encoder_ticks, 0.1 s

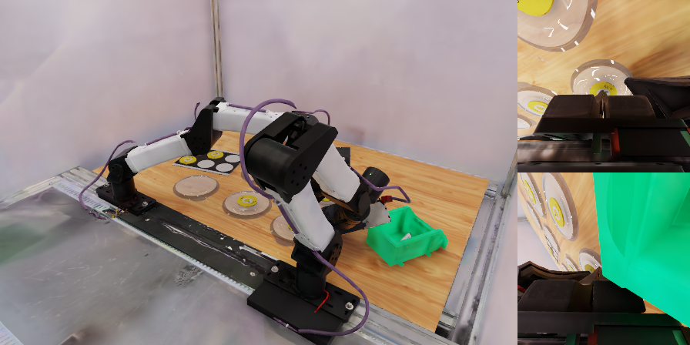R joints -10 59 12 -9 -30 38, 202 -233 24, 55 42 -73, -42 -61 -67, 0. L joints -68 156 151 -78 -9 -45, 196 -172 29, 18 -6 -98, -38 -93 -2, 0. Camera -532 -560 621, 71 51 -49, 59 -81 0
1935,2721,2182,1944,1711,2486,0,1275,3820,3767,1162,1949,1537,0

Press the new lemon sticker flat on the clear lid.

1931,2645,2246,1804,1705,2485,0,1274,3756,3740,1192,1951,1536,0
